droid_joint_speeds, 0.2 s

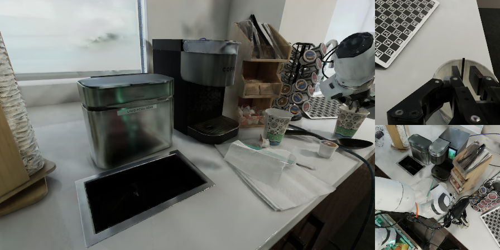R joints 6 11 -40 -132 -81 143 -54, 440 -415 123, 0 -79 -61, -100 0 0, 20. Camera 275 482 315, 74 -54 -41, -57 -82 4

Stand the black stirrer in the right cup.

[-0.01, -0.01, 0.00, 0.00, -0.01, 0.00, 0.00, 0.77]
